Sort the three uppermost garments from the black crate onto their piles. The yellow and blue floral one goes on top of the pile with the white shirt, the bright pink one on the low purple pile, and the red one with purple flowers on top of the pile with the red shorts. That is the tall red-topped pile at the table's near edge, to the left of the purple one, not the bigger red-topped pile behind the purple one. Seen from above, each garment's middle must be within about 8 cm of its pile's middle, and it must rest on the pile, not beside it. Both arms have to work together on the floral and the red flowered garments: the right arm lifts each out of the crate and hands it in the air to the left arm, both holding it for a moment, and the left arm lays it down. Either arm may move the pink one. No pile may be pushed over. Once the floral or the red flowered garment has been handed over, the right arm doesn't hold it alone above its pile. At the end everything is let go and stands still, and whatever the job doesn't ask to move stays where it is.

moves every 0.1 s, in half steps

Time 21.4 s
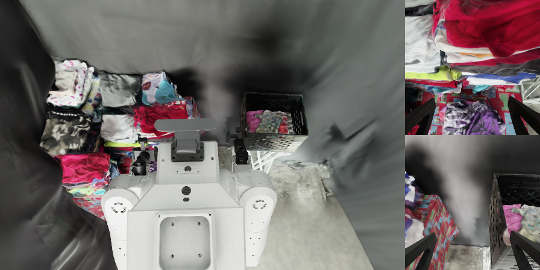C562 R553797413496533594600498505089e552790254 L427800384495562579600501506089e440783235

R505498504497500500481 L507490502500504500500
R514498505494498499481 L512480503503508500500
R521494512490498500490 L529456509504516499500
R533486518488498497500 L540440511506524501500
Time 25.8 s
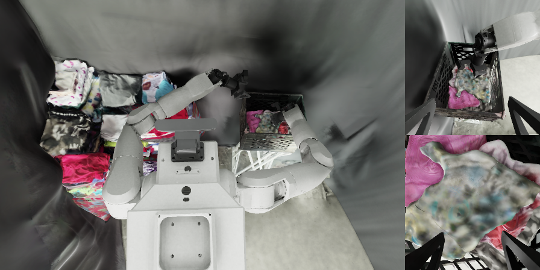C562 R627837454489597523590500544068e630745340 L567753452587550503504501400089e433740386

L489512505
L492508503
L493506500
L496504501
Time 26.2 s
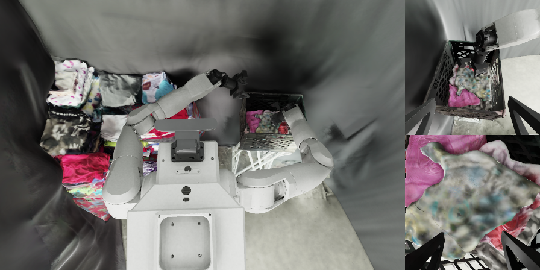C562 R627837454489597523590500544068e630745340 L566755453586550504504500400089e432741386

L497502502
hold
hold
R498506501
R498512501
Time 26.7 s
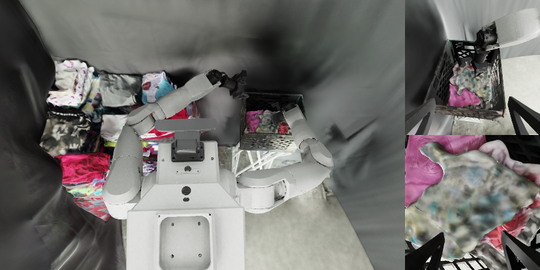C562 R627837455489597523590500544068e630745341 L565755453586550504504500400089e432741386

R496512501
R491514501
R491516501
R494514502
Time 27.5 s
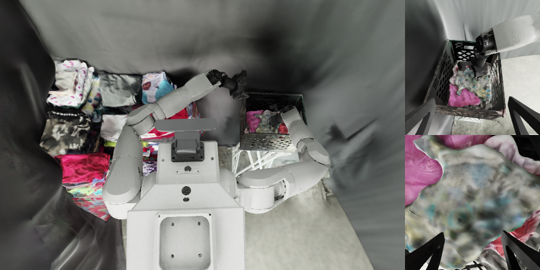C562 R626842454488597522590501544068e628747343 L565755453586550504504500400089e432741386

R500508507
R500510503
R497514500
R497516500
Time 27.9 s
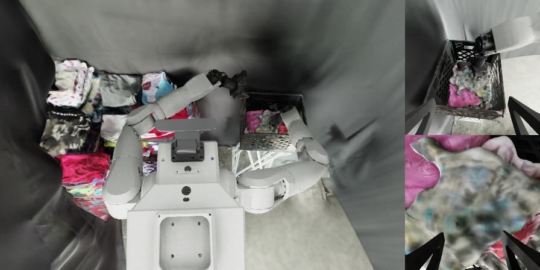C562 R626844456488597523590501544068e627747343 L565755453586550504504500400089e432741386

R500514500
R500514500
R497516500
R499516498
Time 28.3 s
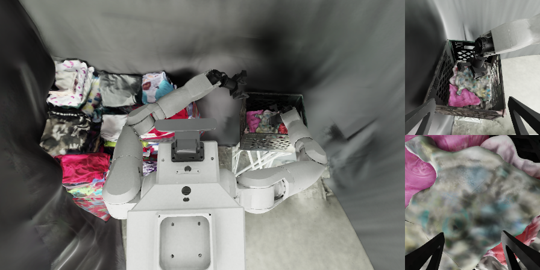C562 R626846456488596524590501543068e626748344 L565755453586550504504500400089e432741386

R496516498
R496518498e495498511
R499516498e495496511
R500514500
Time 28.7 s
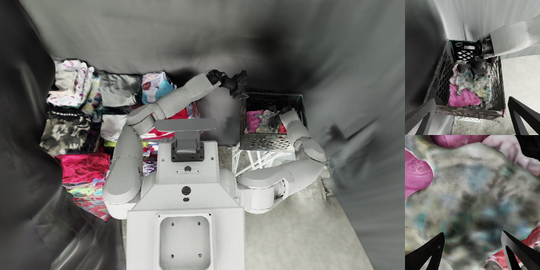C562 R626848456488596524590501544068e625748345 L565755453586550504504500400089e432741386

R500516500
R499516498
R500500500
R500500500500500500500
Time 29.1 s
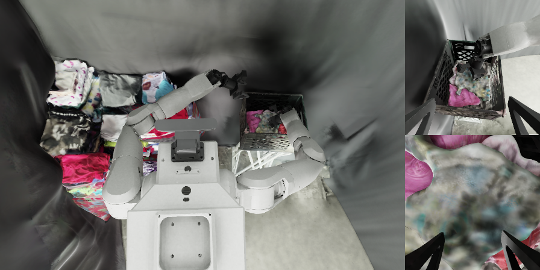C562 R626848457487596524590501544068e625749346 L565755453586550504504500400089e432741386

hold
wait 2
R500504497500500500460
R500502497500500500460
R500504497499500498460
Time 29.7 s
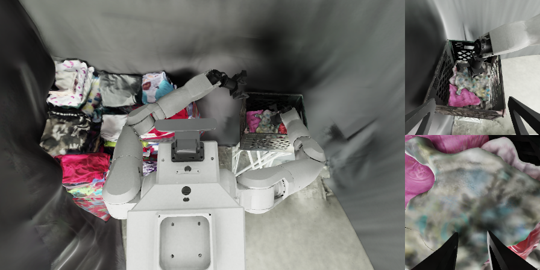C562 R626847458486596525590502544026e625748346 L565755453586550504504500400089e432741386

R501508494499500498465
R502508493499500498481
R500506493497500500491
R499504496497500500491
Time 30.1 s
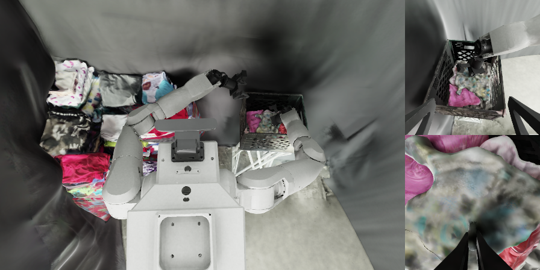C562 R626848457487596525590501544009e625749346 L565755453586550504504500400089e432741386

R499502498499500498491
hold
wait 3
R499494498
R502486499
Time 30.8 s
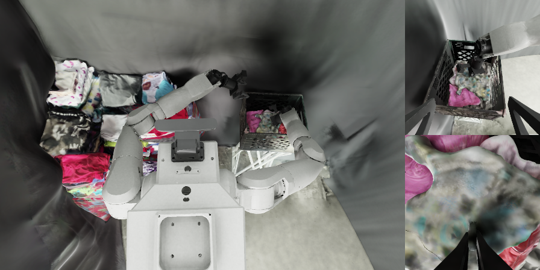C562 R626848457488596524590500543009e625748346 L565755453586550504504500400089e432741386

R502470499
R501458502
R503436508
R507422510
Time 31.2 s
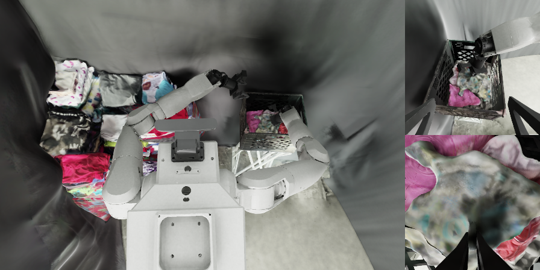C562 R624843454488597521590501544009e629745344 L565755453586550504504500400089e432741386

R507402510
R508386514507500502491
R505366516507500502491
R503356515506502501491
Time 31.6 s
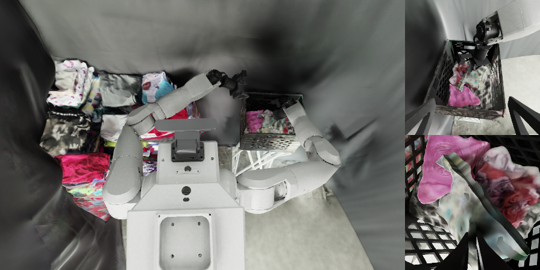C562 R624825453488597520590502544009e636737339 L565755453586550504504500400089e432741386

R494360512513488508491
R485370511519474516491
R487384502522470516491
R486390501521470515491
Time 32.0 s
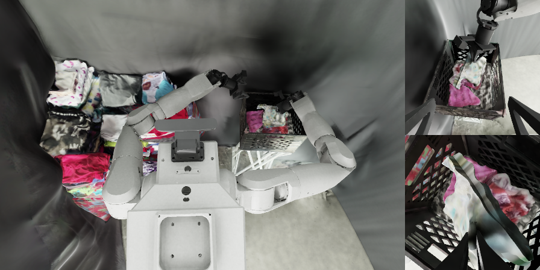C562 R620803453474593526581506559009e643726334 L565755453586550504504500400089e432741386

R479396495521470515491
R474396499522470516491
R472396498521468519491
R473396500520468517491
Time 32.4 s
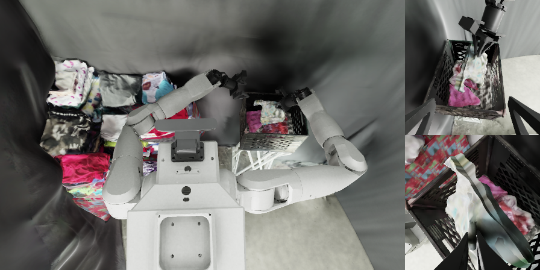C562 R613787450457586528565508576009e647719329 L565755453586550504504500400089e432741386

R478398501521472515491
R478402501521474515491
R478412501518476514491
R481422501517480513491
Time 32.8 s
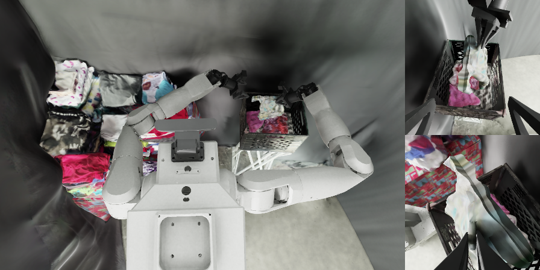C562 R609773449445579527550505586009e649715326 L565755453586550504504500400089e432741386

R481430501515482511491
R483434500513484511491
R488442504511486509491
R489448505510488507491
